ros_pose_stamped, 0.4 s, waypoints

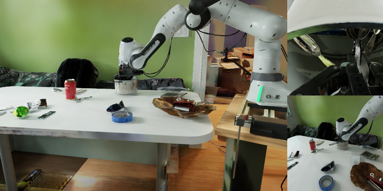R 841 -5 58, 36 -31 -88, 65 76 0, 14. Camera -30 1141 352, 51 -83 -25, -85 -52 0
pose: {position: {x: 0.8409, y: -0.0051, z: 0.0575}, orientation: {x: 0.338, y: 0.909, z: -0.084, w: 0.230}}
gripper: {position: 0.0138}

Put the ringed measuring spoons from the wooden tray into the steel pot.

pose: {position: {x: 0.8393, y: -0.0050, z: 0.0541}, orientation: {x: 0.337, y: 0.910, z: -0.075, w: 0.228}}
gripper: {position: 0.0000}
